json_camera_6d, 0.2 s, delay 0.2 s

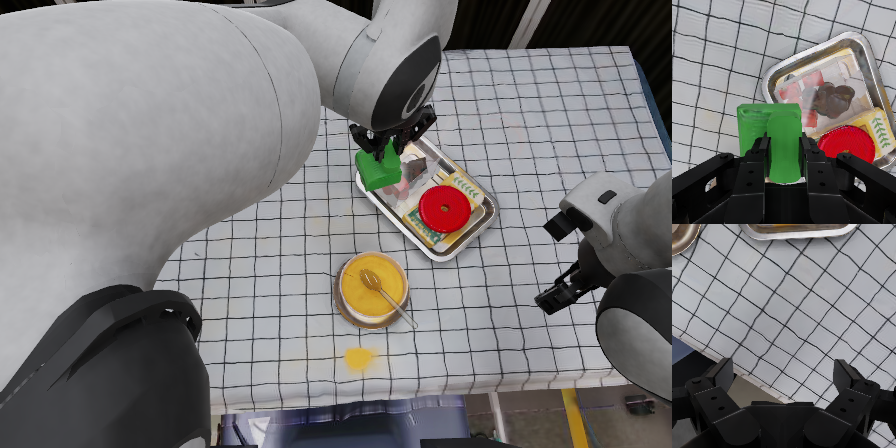R 328 85 617, 1 38 92, 80 -56 22, 85. L 85 -121 704, 1 39 92, 96 -27 10, 21. Camera 779, 0 -38 -93
{"right": {"position": [0.328, 0.085, 0.617], "rotation": [-0.599, -0.739, 0.309, 0.801, -0.555, 0.224], "gripper": 0.085}, "left": {"position": [0.085, -0.121, 0.704], "rotation": [-0.286, -0.881, 0.377, 0.958, -0.267, 0.102], "gripper": 0.021}}

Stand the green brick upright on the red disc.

{"right": {"position": [0.327, 0.085, 0.617], "rotation": [-0.599, -0.739, 0.308, 0.801, -0.555, 0.224], "gripper": 0.085}, "left": {"position": [0.141, -0.112, 0.690], "rotation": [-0.311, -0.879, 0.362, 0.950, -0.285, 0.124], "gripper": 0.000}}
